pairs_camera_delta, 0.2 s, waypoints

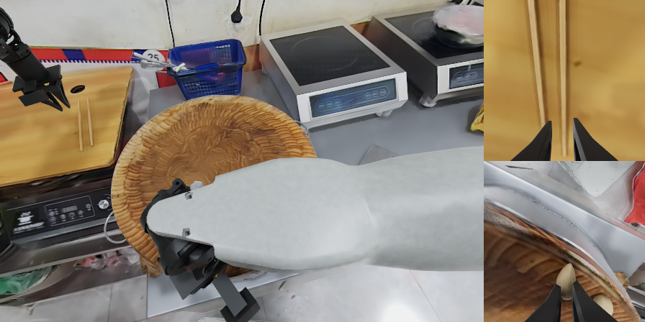R -58 183 392, 1 56 83, -77 53 -35, 9. L -501 -156 615, 6 58 81, -90 38 -21, 17. Camera 555, -6 -58 -81

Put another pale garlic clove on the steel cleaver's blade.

R: position x=+4 y=-9 z=-8 rotation rx=-0.1 ry=+0.5 rz=+0.2 grip=-7 | L: position x=+0 y=+0 z=+0 grip=+1
